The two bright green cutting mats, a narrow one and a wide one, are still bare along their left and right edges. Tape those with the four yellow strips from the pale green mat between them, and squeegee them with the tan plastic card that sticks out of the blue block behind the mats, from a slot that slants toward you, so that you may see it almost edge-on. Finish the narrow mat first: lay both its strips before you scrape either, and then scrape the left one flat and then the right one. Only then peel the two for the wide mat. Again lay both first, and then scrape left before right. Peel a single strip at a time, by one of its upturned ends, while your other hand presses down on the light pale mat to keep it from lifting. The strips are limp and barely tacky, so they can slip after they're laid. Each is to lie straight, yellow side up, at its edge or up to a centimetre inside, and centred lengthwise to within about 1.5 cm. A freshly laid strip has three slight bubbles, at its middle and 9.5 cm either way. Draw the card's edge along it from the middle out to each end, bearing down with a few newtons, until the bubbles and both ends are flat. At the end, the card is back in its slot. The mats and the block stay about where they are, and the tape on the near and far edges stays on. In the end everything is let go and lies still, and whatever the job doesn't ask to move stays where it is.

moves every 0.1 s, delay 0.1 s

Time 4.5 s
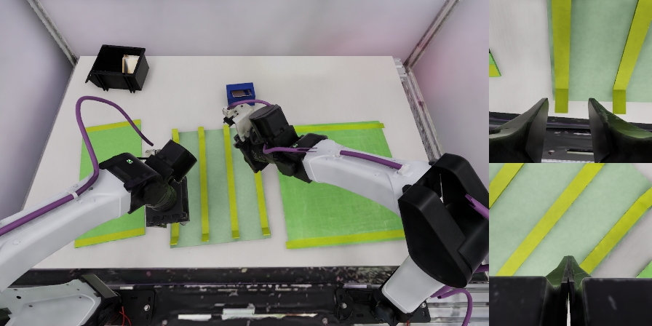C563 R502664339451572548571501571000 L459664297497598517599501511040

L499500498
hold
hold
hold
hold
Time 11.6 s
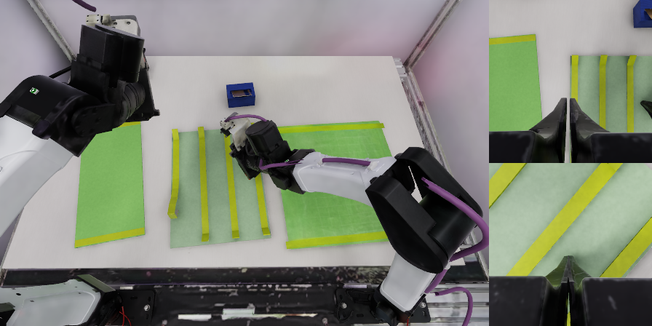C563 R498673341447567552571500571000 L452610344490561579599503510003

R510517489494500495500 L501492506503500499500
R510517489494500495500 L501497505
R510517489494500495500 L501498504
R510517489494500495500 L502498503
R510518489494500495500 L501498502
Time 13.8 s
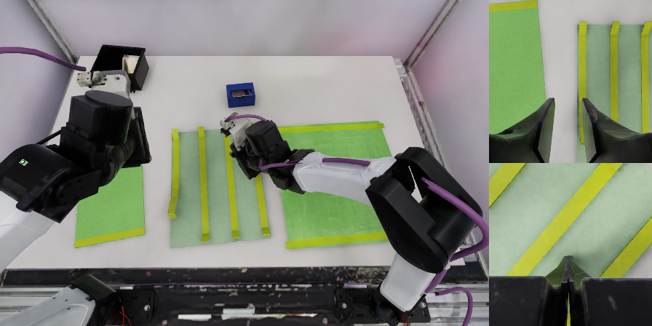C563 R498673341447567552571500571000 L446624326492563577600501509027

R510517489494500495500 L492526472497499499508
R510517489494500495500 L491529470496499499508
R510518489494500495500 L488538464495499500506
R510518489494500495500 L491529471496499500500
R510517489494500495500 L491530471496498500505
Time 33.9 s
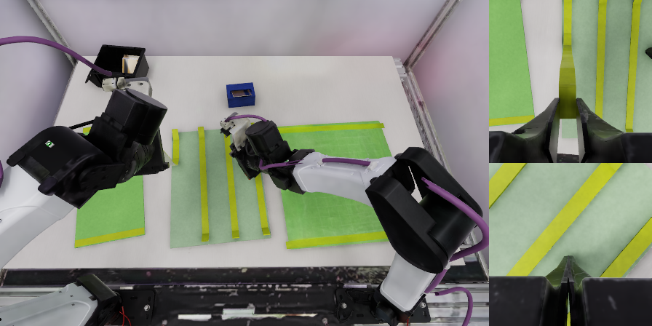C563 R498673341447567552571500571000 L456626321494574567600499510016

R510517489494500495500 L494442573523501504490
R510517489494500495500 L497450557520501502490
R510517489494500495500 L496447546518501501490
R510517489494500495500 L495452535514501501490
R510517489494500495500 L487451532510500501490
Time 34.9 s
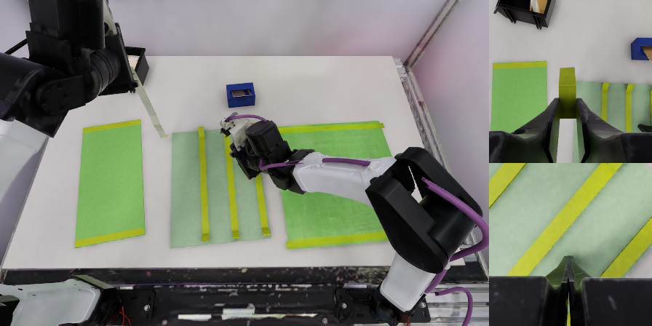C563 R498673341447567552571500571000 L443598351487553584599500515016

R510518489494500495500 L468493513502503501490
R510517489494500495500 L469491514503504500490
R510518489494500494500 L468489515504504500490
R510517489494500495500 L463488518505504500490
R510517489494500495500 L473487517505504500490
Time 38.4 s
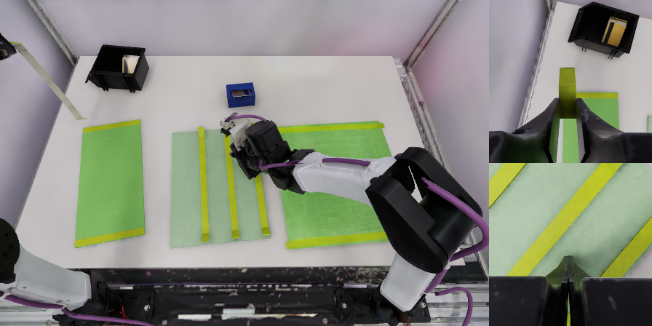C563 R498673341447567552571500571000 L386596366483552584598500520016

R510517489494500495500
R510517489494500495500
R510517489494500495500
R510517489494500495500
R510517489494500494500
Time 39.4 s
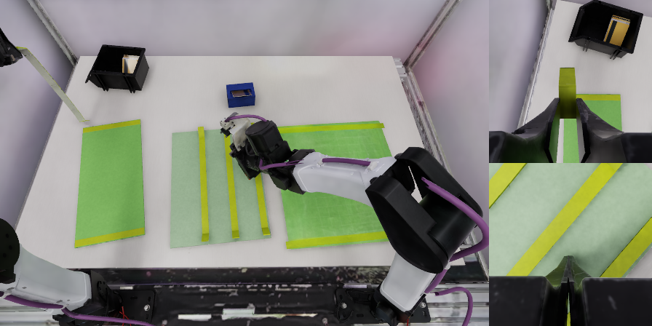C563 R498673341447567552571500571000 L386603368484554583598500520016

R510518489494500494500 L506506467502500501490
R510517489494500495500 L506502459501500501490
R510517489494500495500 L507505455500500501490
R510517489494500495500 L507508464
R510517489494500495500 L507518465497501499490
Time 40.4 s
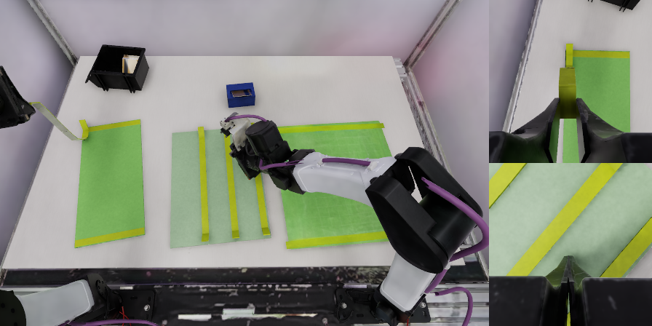C563 R498673341447567552571500571000 L389617344483560578598500521016

R510518489494500494500 L508525470496502499490
R510517489494500495500 L508526471496502499490
R510517489494500495500 L507527471496502498490
R510517489494500495500 L509536463494501498490
R510517489494500495500 L508529470495501498490
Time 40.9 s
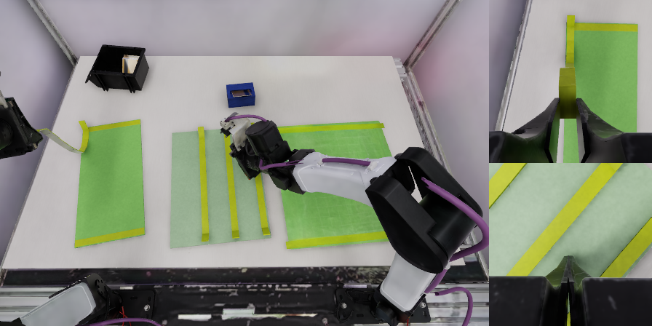C563 R498673341447567552571500571000 L391627333483564575598501521016

R510517489494500495500 L508528471495501498490
R510518489494500494500 L509531471494502498490
R510517489494500495500 L510541465492502497490
R510517489494500495500 L509533471493502497490
R510517489494500495500 L509533473493502497490
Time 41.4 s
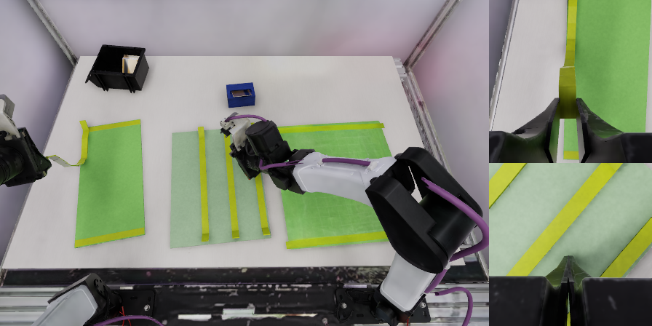C563 R498673341447567552571500571000 L392635324484568572598501521016

R510518489494500494500 L510536473492502497490
R510518489494500494500 L512546467490502496490
R510517489494500495500 L510536473492501497490
R510517489494500495500 L509535476492501497490
R510517489494500495500 L508537477492501497490
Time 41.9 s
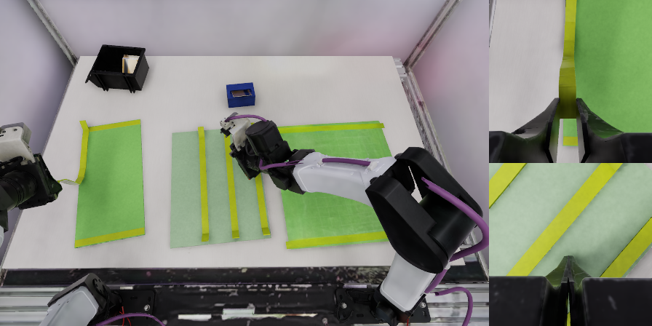C563 R498673341447567552571500571000 L394648314485574566598501521016

R510517489494500495500 L508544474490501497490
R510517489494500495500 L509547471488501496490
R510517489494500495500 L508541473488501497490
R510517489494500495500 L508537475489501497490
R510518489494500494500 L506528480491500498490
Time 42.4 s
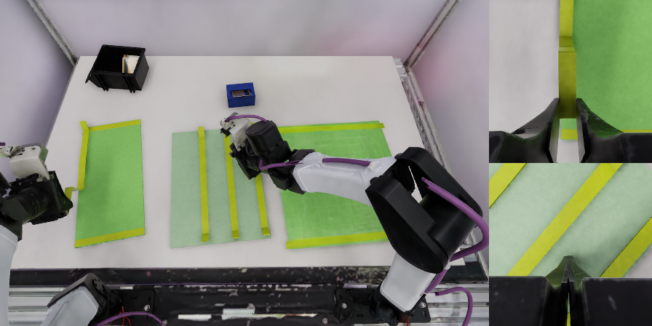C563 R498673341447567552571500571000 L395660308488580559598501519016

R510517489494500495500 L505525479491500498490
R510517489494500495500 L505522478492499498490
R510517489494500495500 L505523477492499497490
R510518489494500494500 L507523476492499497490
R510517489494500494500 L507518477492500497490
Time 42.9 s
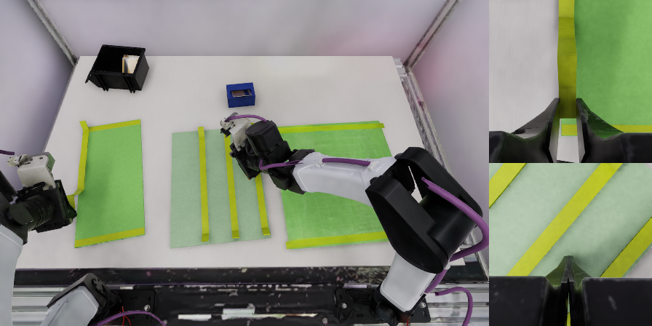C563 R498673341447567552571500571000 L396665304488583555598501519016

R510517489494500495500 L508515478493500498490
R510517489494500495500 L508514478494500498490
R510517489494500495500 L510514476493500497490
R510517489494500494500 L511515475493500496490
R510517489494500495500 L511514478493500496490
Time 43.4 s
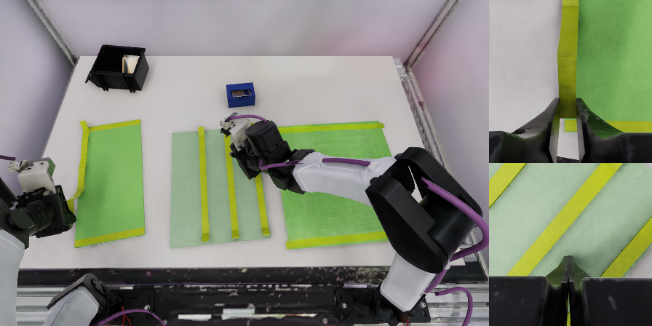C563 R498673341447567552571500571000 L395666301487583554598503519016

R510517489494500495500 L512514480493500496490
R510517489494500495500 L512514482493500495490
R510518489494500495500 L512514483493500495490
R510517489494500494500 L512514483493500495490
R510517489494500494500 L512514483494500495490
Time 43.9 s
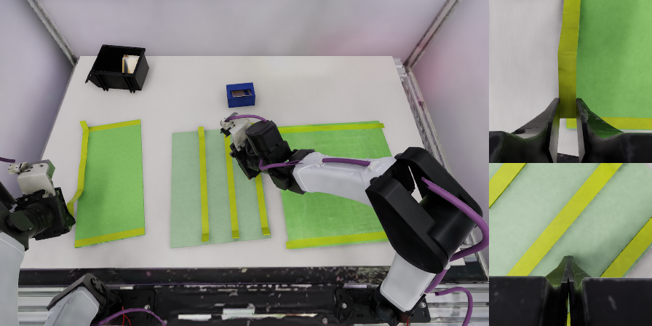C563 R498673341447567552571500571000 L395666300487584553598503519016

R510517489494500495500 L511512485494500496490
R510517489494500495500 L507507490496500497490
R510517489494500495500 L503502496
R510518489494500494500
R510517489494500494500
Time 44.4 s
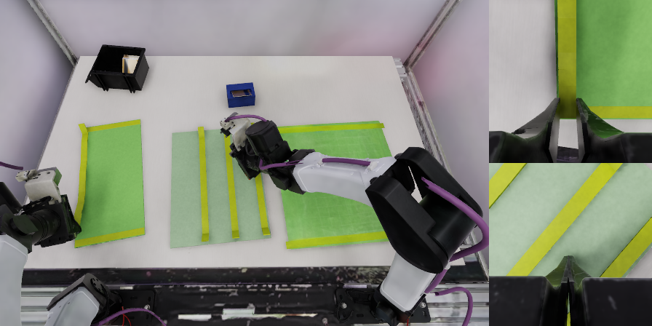C563 R498673341447567552571500571000 L398670296491587548598500519016

R510517489494500495500
R510517489494500495500
R510517489494500495500
R510517489494500494500
R510518488494500494500
R510517489494500495500
R510517489494500495500 L500499500501502501490
R510517489494500495500 L500499499501504501490
R510517489494500495500 L501499496501503501490
R510517489494500495500 L503500494
R510518489494500495500 L505501493
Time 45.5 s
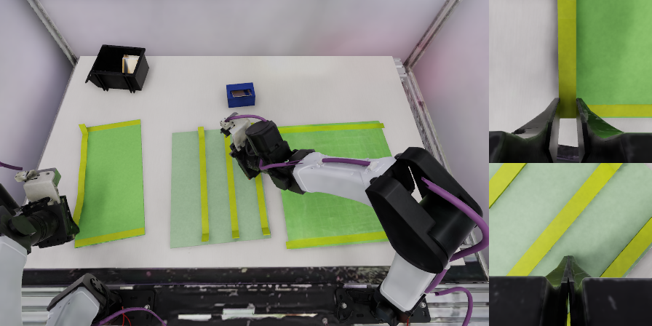C563 R498673341447567552571500571000 L397669295489587549598502518016

R510517489494500495500 L507502492
R510517489494500495500 L508503493499499497490
R510517489494500495500 L508503495499498497490
R510518489494500495500 L507503497499498497490
R510518489494500494500 L507503498499498497490
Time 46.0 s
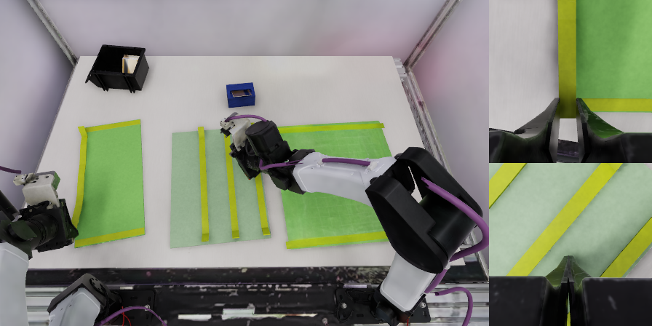C563 R498673341447567552571500571000 L397669294488586549598503518016

R510517489494500495500 L506503498499498497490
R510517489494500495500 L505503498499499497490
R510517489494500495500 L505503498
R510517489494500495500 L505503498
R510517489494500494500 L504503499
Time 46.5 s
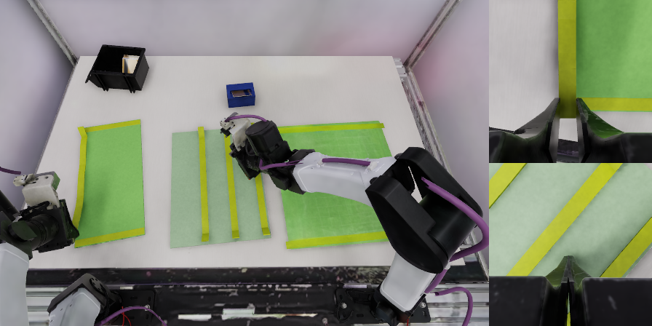C563 R498673341447567552571500571000 L398669293489587549598502519016

R510517489494500495500 L503501500
R510517489494500495500
R510517489494500495500
R510517489494500495500
R510517489494500495500
R510517489494500495500
R510517489494500495500 L499500500501505500490
R510517489494500494500 L498500499501510500490
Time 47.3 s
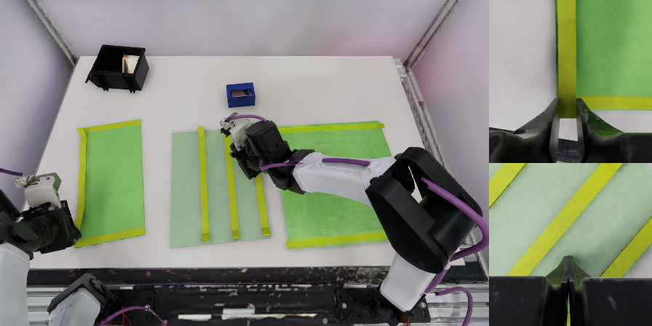C563 R498673341447567552571500571000 L399670293490587548598500520016

R510517489494500495500 L498500497500510500490
R510517489494500495500 L498499496500508501490
R510517489494500495500 L499498496500504502490
R510517489494500495500 L499497497501501502490
R510517489494500495500 L499496498501496502490
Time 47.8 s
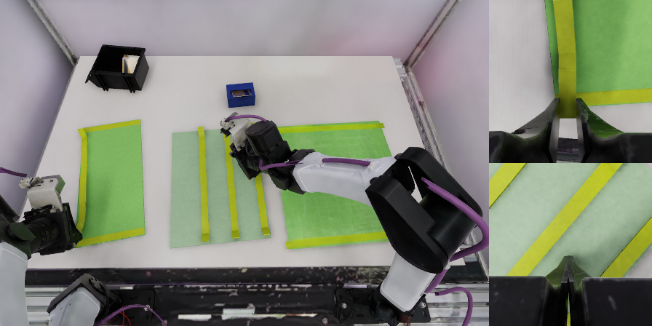C563 R498673341447567552571500571000 L399670292495587548599499512016

R510517489494500495500 L501498498501492501490
R510517489494500495500 L501500498500492501490
R510517489494500495500 L499502497499494501490
R510517489494500495500 L497502497498495501490
R510517489494500495500 L495501497498496502490
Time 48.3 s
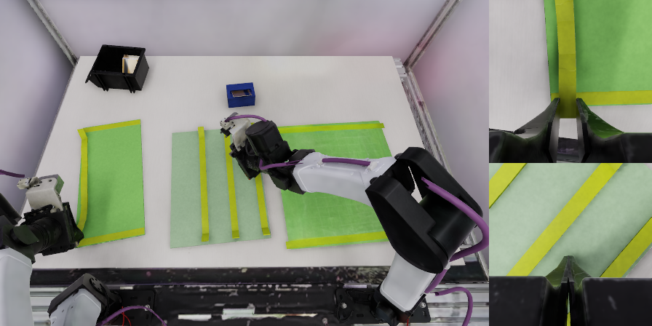C563 R498673341447567552571500571000 L401669292493586550599499517016

R510517489494500495500 L495501497498497502490
R510518489494500495500 L495501497498498502490
R510517489494500494500 L496501497
R510517489494500495500 L497501498
R510517489494500495500 L498501499
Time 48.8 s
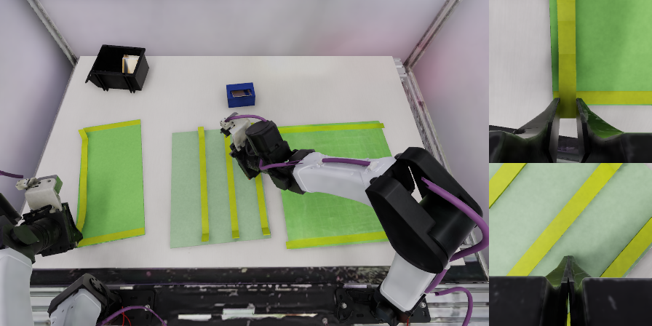C563 R498673341447567552571500571000 L400669291491587549598500519016

R510517489494500495500
R510517489494500495500
R510517489494500494500
R510517489494500495500
R510517489494500495500
R510517489494500495500 L500500501501500500521
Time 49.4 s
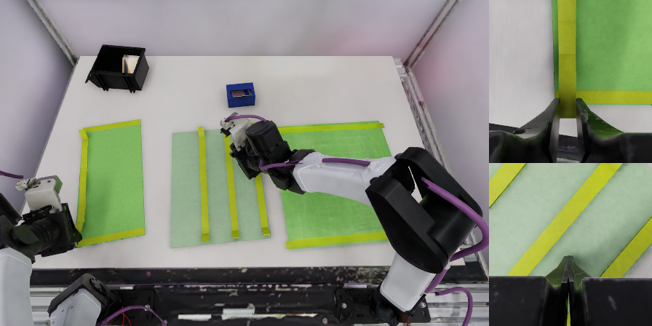C563 R498673341447567552571500571000 L399670291490587548598500519016

R510517489494500495500 L500500501501500500521
R510517489494500495500 L500500501501500500518
R510517489494500495500
R510517489494500495500 L499498502
R510518489494500494500 L499498502
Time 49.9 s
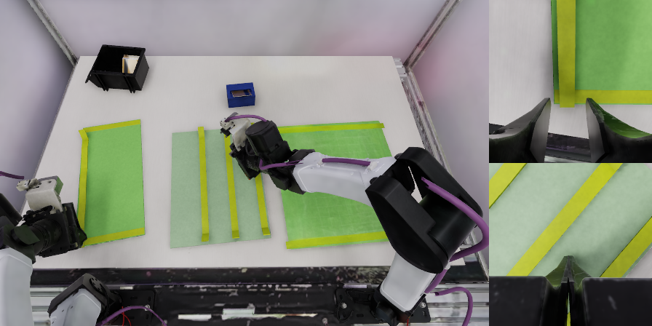C563 R498673341447567552571500571000 L400670291490587548598500519035

R510517489494500495500 L499498501
R510517489494500495500 L500488501
R510517489494500495500 L500478501
R510517489494500495500 L503461501
R510518489494500494500 L505446502
R510517489494500495500 L521457500497501499500
R510517489494500495500 L538476496492502498500
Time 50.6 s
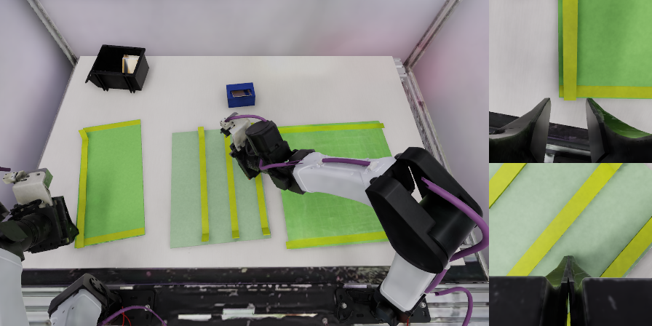C563 R498673341447567552571500571000 L399659293488585551598502520035

R510518489494500495500 L546495490488501496500
R510518489494500494500 L545502487486497497500
R510517489494500495500 L539501488487493499500
R510517489494500495500 L538500491488492500500
R510517489494500495500 L538500493489492501505
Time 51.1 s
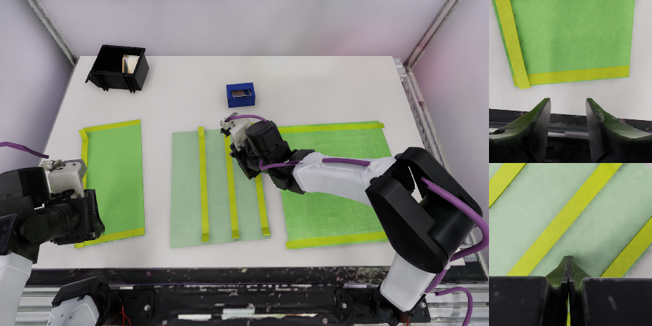C563 R498673341447567552571500571000 L418657293497590543600499509035

R510517489494500495500 L536498495490491502505
R510517489494500495500 L536498497491491502500
R510517489494500495500 L537498499492491502500
R510517489494500495500 L537497500493491502500
R510517489494500494500 L538496501494492502500
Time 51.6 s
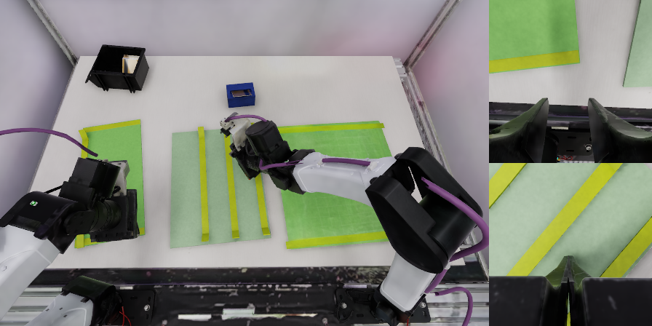C563 R498673341447567552571500571000 L436660290499596529600500507040

R510517489494500494500 L539496502494493502500
R510517489494500495500 L540497503493494502500
R510517489494500495500 L540498503493495502500
R510517489494500495500 L542498503494496502506
R510518489494500494500 L543498502494497501506
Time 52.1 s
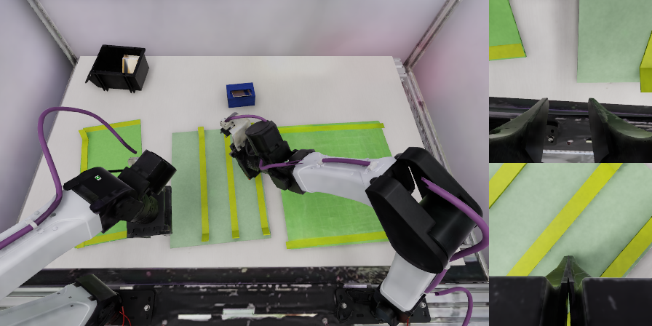C563 R498673341447567552571500571000 L453661290497598518600501508040

R510518488494500494500 L545498502494497500500
R510517489494500495500 L546501501493498500500
R510517489494500495500 L544503500492498499500
R510517489494500495500 L540504499492499499500
R510518489494500495500 L527501500495499499500
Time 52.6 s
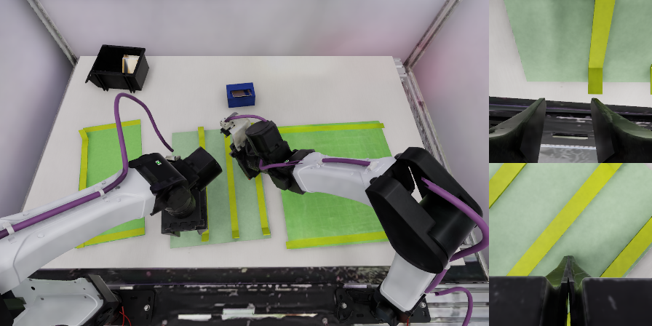C563 R498673341447567553571500571000 L469664291496599510600503508045

R510517489494500495500 L517505499
R510517489494500495500 L509509498
R510517489494500495500 L505513498
R510518488494500495500 L502516496
R510517489494500495500 L499516495498500503500
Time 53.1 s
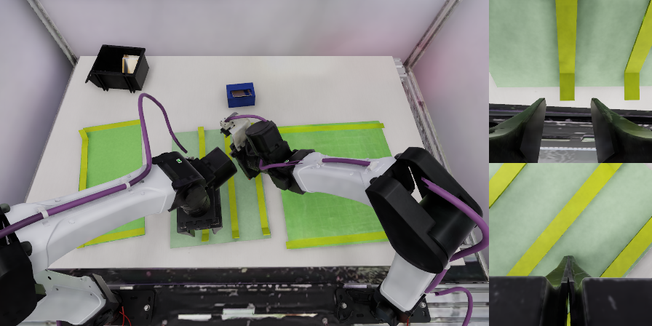C563 R498673341447567553571500571000 L477667291500600507600500509045

R510517489494500495500 L499514495499500503500
R510518489493500494500 L499512495499500503500
R510517489494500494500 L498512495499501503500
R510517489494500494500 L498512495499501503500
R510517489494500494500 L497511495499501503500
